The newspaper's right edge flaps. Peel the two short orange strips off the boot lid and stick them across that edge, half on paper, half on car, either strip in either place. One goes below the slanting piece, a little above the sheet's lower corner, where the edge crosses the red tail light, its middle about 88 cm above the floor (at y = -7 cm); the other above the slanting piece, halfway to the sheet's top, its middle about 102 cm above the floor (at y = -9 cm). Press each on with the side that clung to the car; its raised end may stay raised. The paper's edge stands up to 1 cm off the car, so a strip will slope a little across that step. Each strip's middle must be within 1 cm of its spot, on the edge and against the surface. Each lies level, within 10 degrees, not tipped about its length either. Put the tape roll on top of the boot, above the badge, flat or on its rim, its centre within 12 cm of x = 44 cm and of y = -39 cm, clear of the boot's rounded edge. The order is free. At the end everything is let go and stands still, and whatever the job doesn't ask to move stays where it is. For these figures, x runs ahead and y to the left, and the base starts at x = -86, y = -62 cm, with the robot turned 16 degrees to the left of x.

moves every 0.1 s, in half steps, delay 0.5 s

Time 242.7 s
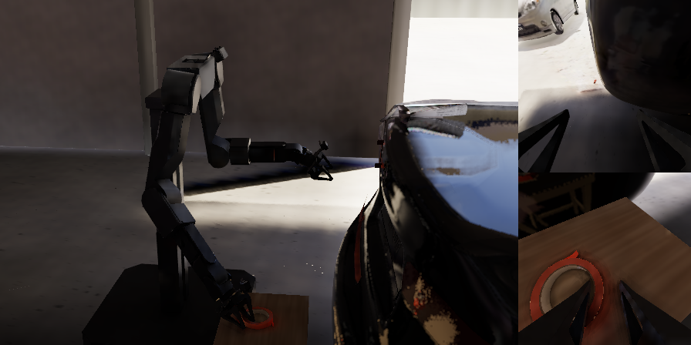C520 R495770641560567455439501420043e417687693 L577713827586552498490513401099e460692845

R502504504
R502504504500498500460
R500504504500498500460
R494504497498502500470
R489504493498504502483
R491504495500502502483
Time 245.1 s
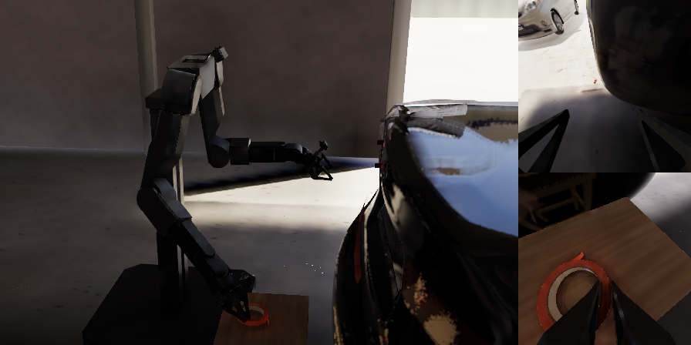C520 R493764641556571457441498419017e412685694 L577713827586552498491513401099e460692846

R560370515496494484490
R564366513496494482490
R564364513496494482490
R572356510494494483490
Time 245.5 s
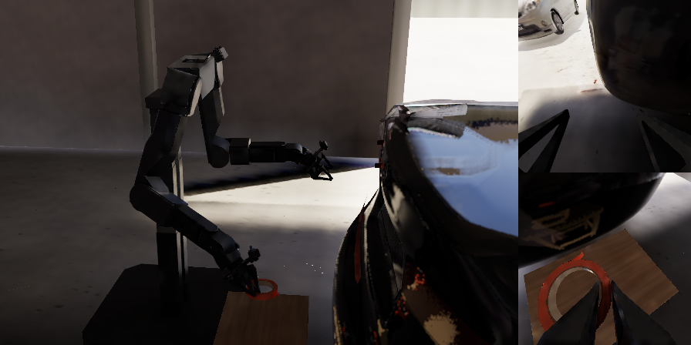C520 R503741642561568458443500418017e407684694 L577713827586552498491513401099e460692846

R569352506494494483490
R567354508494494483490
R563358509494494485490
R563360509494494485490
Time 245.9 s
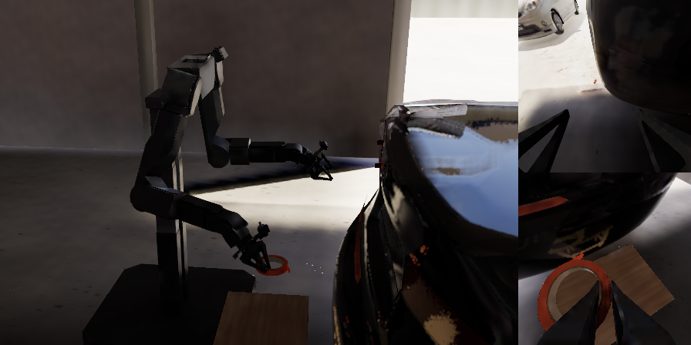C520 R510722646564567461446503416017e409684694 L577713827586552498491513401099e460692846

R564360511492494487490
R564362513493496489490
R564362513494496487490
R562364513494496487490
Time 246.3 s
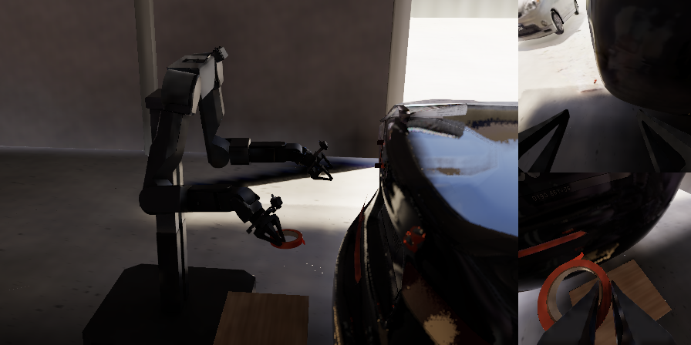C520 R521700647567563462447505415017e417685690 L577713827586552498491513401099e460692846

R557368509495496491490
R558368511495496491490
R557368507493498491490
R555374510495498493490e593440447
